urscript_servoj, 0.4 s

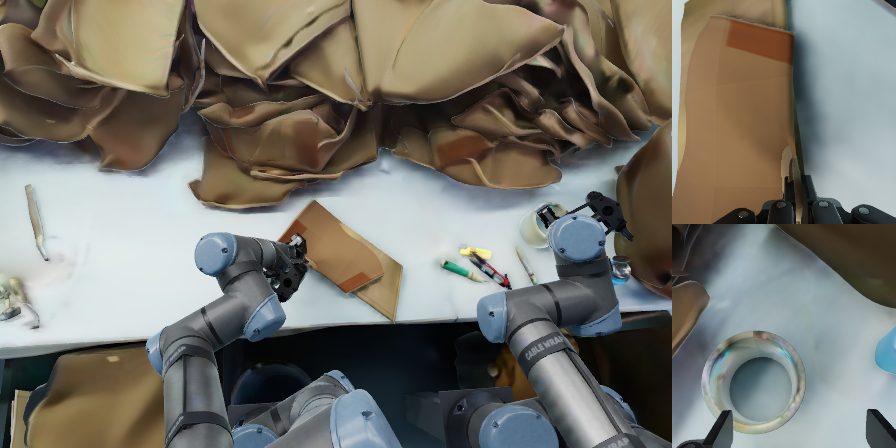R joints -82 -76 -141 -42 65 65, 384 -428 124, 23 -40 -89, -86 -50 1, 88. L joints -63 -87 -145 -45 63 162, 379 138 37, 12 -45 -88, -69 60 -40, 9. Camera 140 108 1096, 29 -5 -95, -6 -100 3
servoj([-1.4376, -1.3212, -2.4633, -0.7360, 1.1295, 1.1320]) # right
rq_move(0) # right
servoj([-1.0909, -1.5141, -2.5234, -0.7810, 1.0955, 2.8348]) # left
rq_move(228) # left

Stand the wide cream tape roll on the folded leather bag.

servoj([-1.4502, -1.3263, -2.4622, -0.7345, 1.1151, 1.1543]) # right
rq_move(254) # left
